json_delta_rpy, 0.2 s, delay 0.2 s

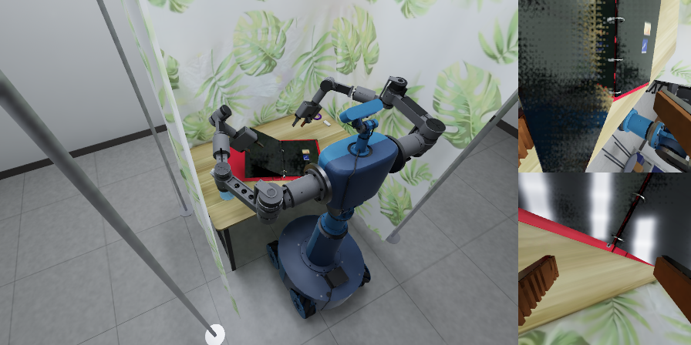R 524 -84 145, 9 47 -88, -9 88 46, 68. L 453 224 145, -23 -64 -73, -30 -67 68, 68. Camera -444 649 1166, 57 -28 -78, -44 -90 0

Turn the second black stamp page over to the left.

{"right": {"position": {"x": -4.0, "y": -7.7, "z": -7.6}, "rotation": {"roll": -0.8, "pitch": 0.3, "yaw": 1.9}}, "left": {"position": {"x": 2.0, "y": 4.3, "z": -8.1}, "rotation": {"roll": 0.2, "pitch": -0.7, "yaw": 0.3}}}
